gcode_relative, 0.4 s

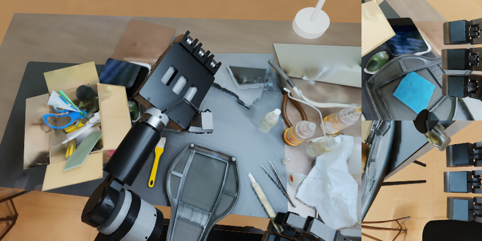R 342 -145 -10, 44 89 -14, 41 -6 91, 32, tips -110 -66 130, -102 -104 130, -77 -121 129, -55 -140 123. L 609 101 123, 12 45 -89, 97 15 21, 30, tips -113 69 128, -101 103 130, -77 122 128, -54 140 120. Camera 387 39 613, 31 10 -95, 8 -99 -8

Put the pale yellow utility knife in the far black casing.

T1 G91 G1 X2.0 Y0.0 Z-0.3 A0.3 B0.4 C0.2 S31.6
T2 G91 G1 X0.0 Y0.0 Z0.0 A0.0 B0.0 C0.0 S29.8
